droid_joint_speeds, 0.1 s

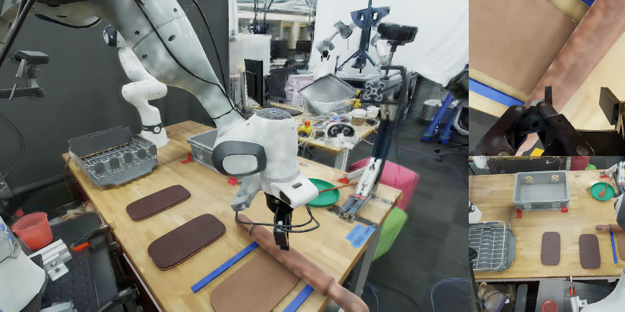R joints -4 38 -15 -117 27 160 13, 574 -224 88, 13 -5 -99, 80 59 8, 55. Camera 219 -526 546, 51 75 -43, 81 -58 -5

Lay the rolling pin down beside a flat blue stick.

[0.13, 0.09, -0.17, 0.14, 0.08, -0.25, 0.61, 0.33]
